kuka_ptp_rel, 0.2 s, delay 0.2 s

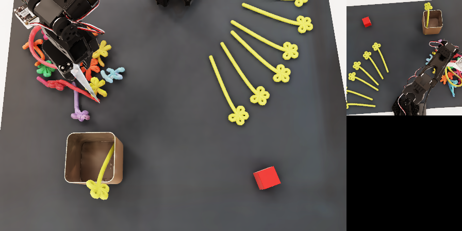R joints 40 21 -12 79 -4, 187 -158 54, 4 -4 -100, -69 73 -6, 24. Camera 385 14 561, -24 -1 -97, -4 100 0

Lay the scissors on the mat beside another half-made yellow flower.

PTP_REL {A1 0.62, A2 1.54, A3 0.07, A4 -1.01, A5 -0.34}
GRIP(24.9)
